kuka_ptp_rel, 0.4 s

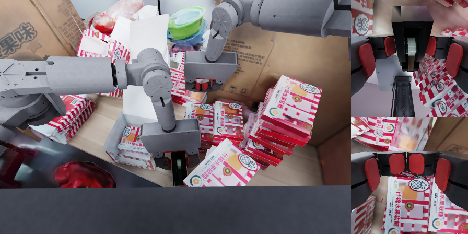R joints 5 104 133 30 -61 55 46, 720 -122 206, 40 -3 -92, -8 -100 -1, 1. L joints -4 106 14 -61 75 -73 103, 383 -7 106, -3 -11 -99, -1 -99 11, 48. Torso joints 582. Base. Head 0 54. Camera 137 0 801, 58 1 -82, -1 -100 -1

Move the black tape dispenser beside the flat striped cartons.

R: GRIP(0.0)
L: PTP_REL {A1 -2.50, A2 -0.04, A3 -1.87, A4 -0.09, A5 -1.44, A6 -2.25, A7 -0.06}
L: GRIP(37.8)
